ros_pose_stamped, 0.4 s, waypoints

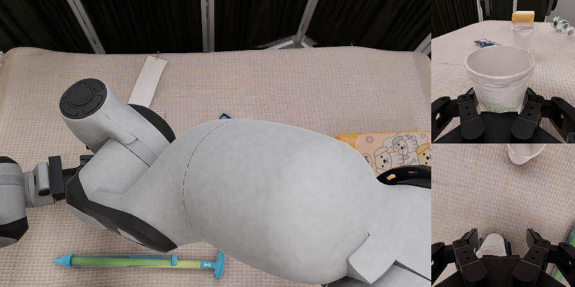R 363 183 138, 0 1 -100, -94 -34 0, 70. L 363 253 37, 31 -89 -34, -94 -33 0, 55. Camera 158 -18 852, 36 3 -93, 7 -100 0
right_pose: {position: {x: 0.3635, y: 0.1828, z: 0.1375}, orientation: {x: -0.817, y: 0.577, z: 0.001, w: 0.003}}
right_gripper: {position: 0.0698}
left_pose: {position: {x: 0.3631, y: 0.2529, z: 0.0375}, orientation: {x: 0.668, y: -0.475, z: 0.468, w: 0.330}}
left_gripper: {position: 0.0550}

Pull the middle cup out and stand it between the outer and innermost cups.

right_pose: {position: {x: 0.3622, y: 0.2360, z: 0.1374}, orientation: {x: -0.816, y: 0.577, z: 0.000, w: 0.002}}
right_gripper: {position: 0.0704}
left_pose: {position: {x: 0.3634, y: 0.2528, z: 0.0375}, orientation: {x: 0.668, y: -0.475, z: 0.468, w: 0.330}}
